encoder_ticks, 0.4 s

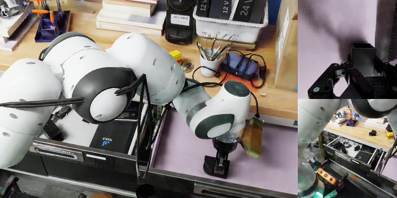R joints -37 44 -8 -99 7 143 -140, 467 -466 228, -2 -3 -100, -100 -2 2, 45. Camera -219 -437 1197, 67 21 -71, 30 -96 0
1623,2552,1962,919,2127,3680,457,45

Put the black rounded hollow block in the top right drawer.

1602,2559,1982,930,2148,3675,426,61
